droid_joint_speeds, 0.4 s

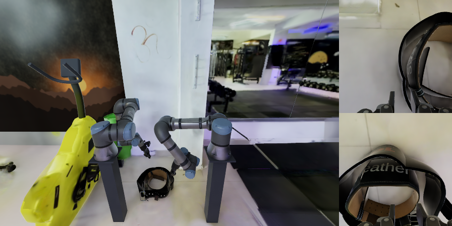R joints -15 -187 -121 61 89 164, 230 -55 240, 12 37 -92, -99 2 -12, 33. L joints -82 -171 -102 -7 64 -260, 484 195 235, -10 -46 -88, -100 3 10, 25. Camera -740 -78 1212, 94 2 -34, 2 -100 -2

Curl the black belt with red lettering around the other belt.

[-0.16, -0.02, -0.04, 0.05, 0.06, -0.15, 0.63, 0.04, 0.06, -0.04, -0.03, 0.01, 0.04, 0.72]
